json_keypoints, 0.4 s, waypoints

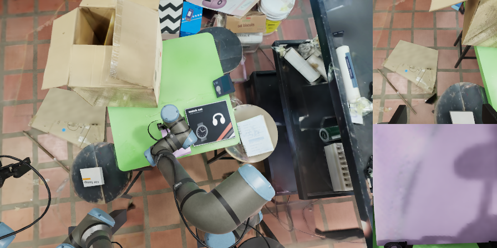R 531 -152 45, -1 -1 -100, -18 98 0, 74. L 376 378 461, 47 1 -88, 3 -100 0, 87. Camera 286 -150 1270, 20 -7 -98, -10 -99 5
{"right": {"points": [531.3, -151.2, 164.7, 539.1, -198.2, 44.9, 522.3, -105.3, 44.6]}, "left": {"points": [319.3, 376.9, 567.0, 377.4, 324.6, 461.3, 374.7, 431.9, 461.2]}}

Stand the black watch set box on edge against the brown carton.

{"right": {"points": [504.3, -156.2, 164.8, 512.3, -203.4, 45.0, 495.6, -110.0, 44.7]}}
